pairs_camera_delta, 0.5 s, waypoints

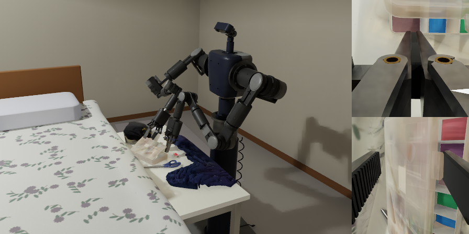R -166 128 1936, -55 84 0, 55 36 75, 53. L -52 194 1896, -27 92 27, -71 -38 59, 0. Camera 879, 0 -94 -34

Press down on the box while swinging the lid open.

R: grip=+1 | L: position x=+0 y=+5 z=+0 rotation rx=+0.1 ry=+0.1 rz=-0.1
